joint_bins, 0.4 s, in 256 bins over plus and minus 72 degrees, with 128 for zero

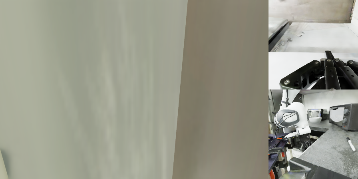R joints 24 44 -28 -155 -25 207 61, 365 -45 -144, 14 -12 -98, 57 82 -2, 0. Camera -134 547 546, 64 -60 -47, -68 -73 0

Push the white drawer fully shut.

123 130 131 134 135 127 119 0
